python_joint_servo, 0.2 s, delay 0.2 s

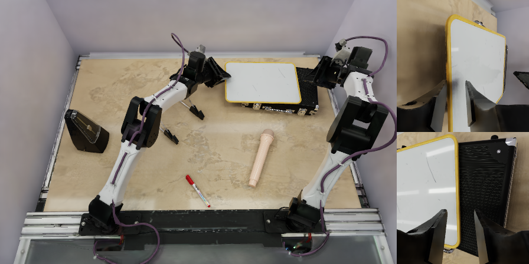R joints -24 121 98 -25 -34 3, 515 -433 124, 72 28 -63, -4 -89 -45, 37. L joints -30 151 125 1 16 -59, 570 -103 80, 62 -67 -42, -3 -55 83, 26. Camera -172 12 959, 48 0 -88, -1 -100 0
right.servo_j([-0.422, 2.111, 1.713, -0.440, -0.596, 0.060])
right.gripper.move(0.037)
left.servo_j([-0.516, 2.631, 2.180, 0.010, 0.278, -1.023])
left.gripper.move(0.026)

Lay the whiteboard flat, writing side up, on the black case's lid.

right.servo_j([-0.348, 1.897, 1.488, -0.427, -0.435, 0.081])
right.gripper.move(0.064)
left.servo_j([-0.631, 2.668, 2.169, 0.164, 0.011, -1.090])
left.gripper.move(0.014)
